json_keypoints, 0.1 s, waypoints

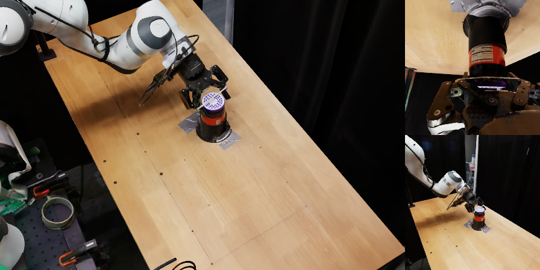R 674 102 112, 26 -76 -59, 94 33 -1, 83. Camera 295 -613 1157, 24 51 -83, 90 -43 -1
{"arm": {"points": [642.6, 193.4, 183.3, 625.4, 85.1, 112.5, 722.5, 118.9, 111.8]}}

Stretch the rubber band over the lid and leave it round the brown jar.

{"arm": {"points": [640.7, 177.9, 194.9, 620.9, 78.9, 111.9, 718.2, 113.8, 111.4]}}
